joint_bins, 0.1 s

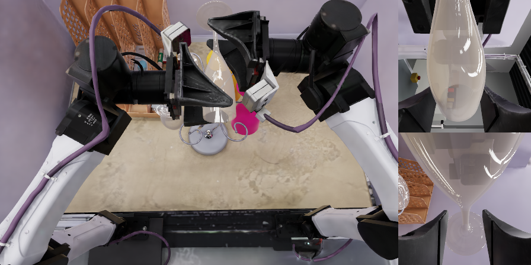R joints 24 92 95 -3 -61 -89, 367 3 468, 8 100 0, 2 0 100, 47. L joints -28 82 85 -3 62 -91, 226 -5 470, -2 -100 0, 2 0 100, 53. Camera 74 32 801, 31 1 -95, -2 -100 -1

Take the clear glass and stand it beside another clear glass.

128 128 129 126 129 128 2 128 128 128 128 128 128 36
